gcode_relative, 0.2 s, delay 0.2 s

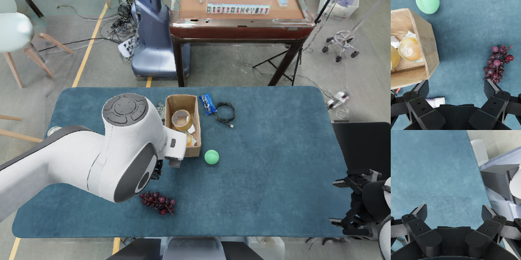R 300 -373 307, -2 3 -100, -93 37 2, 85. L 418 95 209, -1 0 -100, -99 12 1, 85. Camera 293 -19 765, 39 1 -92, 3 -100 0

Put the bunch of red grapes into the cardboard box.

T2 G91 G1 X-38.6 Y10.8 Z-33.0 A0.1 B0.1 C-3.6 S85.0
